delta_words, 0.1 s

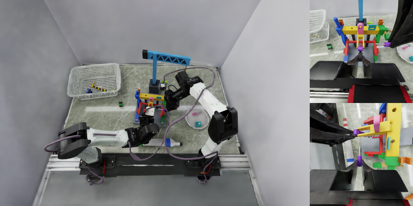R 84 781 418, -72 67 -15, 14 36 92, 14. L -16 807 386, 12 25 96, 99 0 -13, 13. Camera 952, 2 86 50, 100 -2 0

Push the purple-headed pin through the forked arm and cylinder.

R right 0 tipaway 0 close 14 L left 1 up 2 away 8 tipaway 1 tipright 1 close 13
